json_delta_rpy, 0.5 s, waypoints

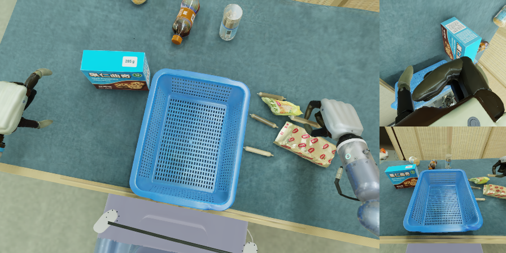R 461 -275 106, -5 65 -76, 100 7 -1, 10, tips -25 103 103, -47 115 130, -43 83 84, -52 90 63, -65 85 49. L 360 367 181, 46 -52 -72, 86 4 52, 106, tips 14 67 141, 28 160 148, 27 82 90, 50 87 92, 55 81 62. Camera 223 10 805, 22 2 -97, 21 -98 3

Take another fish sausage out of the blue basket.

{"right": {"position": {"x": 37.1, "y": -72.2, "z": -39.8}, "rotation": {"roll": -0.2, "pitch": 0.3, "yaw": -5.1}, "grip": 0.00, "thumb": {"thumb_x": -0.3, "thumb_y": -0.2, "thumb_z": 0.5}, "index": {"index_x": 0.0, "index_y": 0.1, "index_z": 0.0}}}
